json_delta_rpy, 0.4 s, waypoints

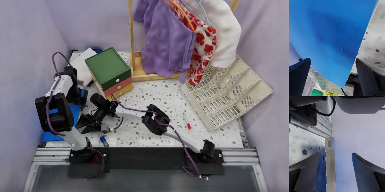R 112 347 88, -83 55 -9, 6 24 97, 65. L 251 414 82, -4 24 -97, 1 -97 -24, 87. Camera -167 11 968, 49 0 -87, 0 -100 0

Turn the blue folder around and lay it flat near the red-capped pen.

{"right": {"position": {"x": 0.0, "y": 4.0, "z": -6.0}, "rotation": {"roll": -0.8, "pitch": -0.6, "yaw": -1.7}, "grip": 0.76}, "left": {"position": {"x": -1.8, "y": 14.3, "z": 8.1}, "rotation": {"roll": 3.4, "pitch": 0.5, "yaw": -0.2}}}
